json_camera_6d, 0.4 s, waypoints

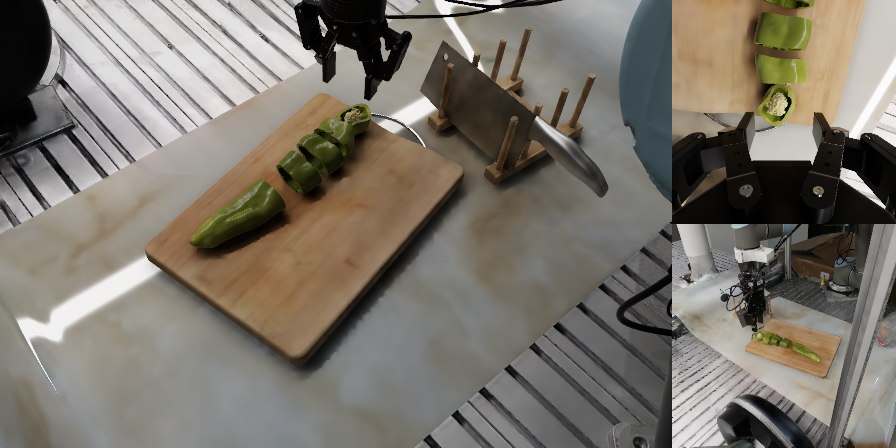R 17 -177 902, -1 60 80, -87 -40 29, 54. Camera 712, 1 -60 -80
{"arm": {"position": [0.017, -0.177, 0.902], "rotation": [-0.498, 0.688, -0.528, -0.867, -0.405, 0.290], "gripper": 0.054}}

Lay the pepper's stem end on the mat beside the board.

{"arm": {"position": [0.024, -0.168, 0.912], "rotation": [-0.800, 0.471, -0.371, -0.600, -0.645, 0.474], "gripper": 0.054}}
